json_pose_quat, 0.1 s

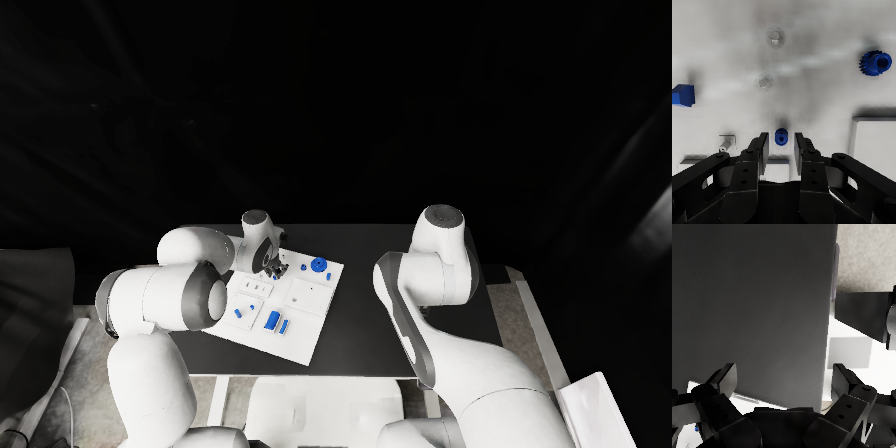R 334 -258 313, 0 0 -100, -100 3 0, 85. L 575 168 42, 0 0 -100, -34 -94 0, 24. Camera -62 -61 1132, 62 0 -79, -3 -100 -2
{"right": {"position": [0.334, -0.258, 0.313], "rotation": [0.003, -0.695, 0.719, -0.001], "gripper": 0.085}, "left": {"position": [0.575, 0.168, 0.042], "rotation": [0.000, -0.985, 0.173, -0.001], "gripper": 0.024}}

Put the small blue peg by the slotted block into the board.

{"left": {"position": [0.576, 0.168, 0.035], "rotation": [0.001, -0.985, 0.173, -0.002]}}
